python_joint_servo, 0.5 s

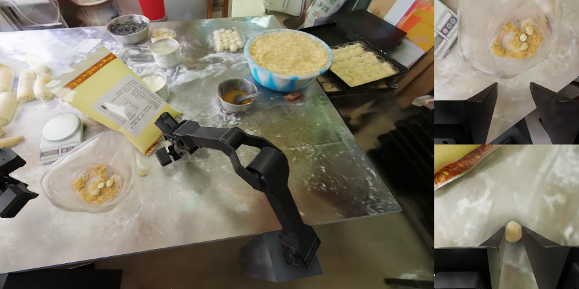R joints 41 127 90 -30 7 16, 393 -133 14, 38 17 -91, 40 -92 0, 18. L joints -40 85 76 -69 0 0, 228 258 170, 16 -14 -98, -64 -77 0, 46. Camera -17 -216 664, 54 -8 -84, -14 -99 0
right.servo_j([0.720, 2.210, 1.569, -0.519, 0.121, 0.282])
right.gripper.move(0.018)
left.servo_j([-0.695, 1.482, 1.325, -1.201, 0.003, -0.005])
left.gripper.move(0.046)

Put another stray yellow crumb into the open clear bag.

right.servo_j([0.806, 2.216, 1.614, -0.447, 0.075, 0.266])
right.gripper.move(0.005)
